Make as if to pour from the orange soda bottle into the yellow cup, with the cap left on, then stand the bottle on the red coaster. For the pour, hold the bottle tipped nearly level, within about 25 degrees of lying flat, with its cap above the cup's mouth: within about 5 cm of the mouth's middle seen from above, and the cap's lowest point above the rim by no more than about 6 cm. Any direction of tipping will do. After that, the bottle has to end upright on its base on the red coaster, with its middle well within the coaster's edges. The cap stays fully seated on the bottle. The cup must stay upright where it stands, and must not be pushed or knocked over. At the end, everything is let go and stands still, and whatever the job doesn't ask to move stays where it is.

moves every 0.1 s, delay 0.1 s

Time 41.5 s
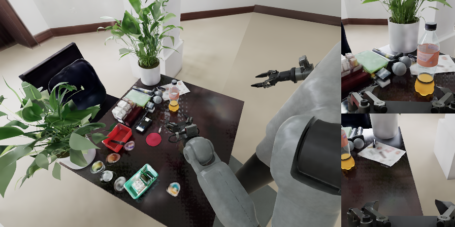C553 R616656426433560544555501583090e724585323 L505665378473540588596500529090e561638232

L511515563505505501500
L506515558505505501500
L504516554505504501500
L500514537503503501500
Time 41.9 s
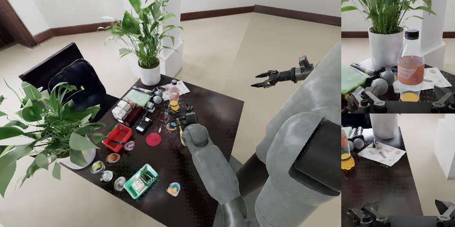C553 R616656426433560544555501583090e724585323 L508669399478533592597500523090e556646247

L500511523e485504517
L498506510e488500506
L499502503
L499502499
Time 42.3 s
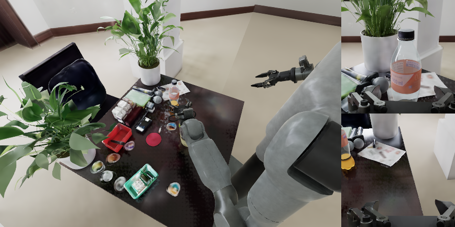C553 R616656426433560544555501583090e724585323 L509672408480531593598500521090e552648255

L499501499
L499501499
L499501499
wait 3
L498503507
L497505514
L495508525
L496510533
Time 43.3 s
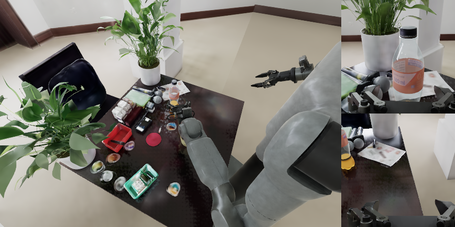C553 R616656426433560544555501583090e724585323 L507674411480531593598500521090e550649258

L495511534e484502530
L495511532e481500527
L496510526
L496508521
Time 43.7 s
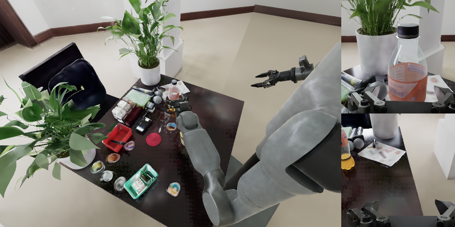C553 R616656426433560544555501583090e724585323 L504679424480531593598500521090e544650270

L500504515
L501502510e489498507
L502501506501501500460e490498502
L501501502500501501460
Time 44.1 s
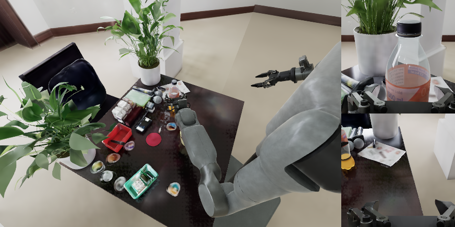C553 R616656426433560544555501583090e724585323 L504680429480530593598500521079e542649274

L500501500500500501460
L500500500500500500460
L500500500500500500460
L500500500500500500460
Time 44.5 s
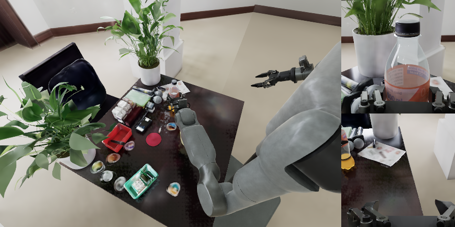C553 R616656426433560544555501583090e724585323 L504680429480530593598500521063e541649274

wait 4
L500490500
L500480500
L500460501
L499446501
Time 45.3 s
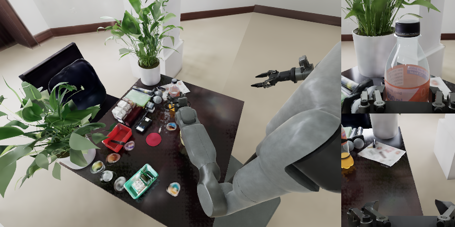C553 R616656426433560544555501583090e724585323 L504677428480532593598500521063e540649274

L499450503e484495499
L499463503e482495499
L501483501
L502491501
